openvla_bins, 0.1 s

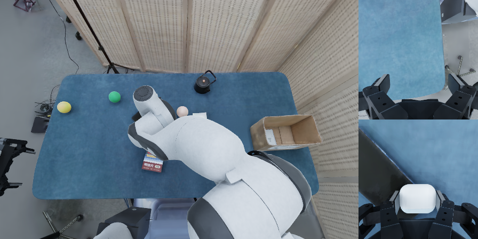R -122 29 851, 0 36 93, 100 -8 3, 50. L -468 146 487, 0 36 93, -11 93 -36, 85. Camera 833, 0 -36 -93

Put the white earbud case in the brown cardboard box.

128 128 125 128 128 128 31 128 128 128 128 128 128 255
